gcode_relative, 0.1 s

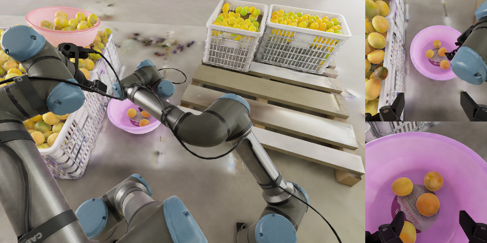R 617 240 123, 43 43 -79, 71 -70 0, 87. L 372 366 434, 49 1 -87, 1 -100 0, 88. Camera -117 5 911, 63 3 -78, 8 -100 2

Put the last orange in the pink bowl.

M2
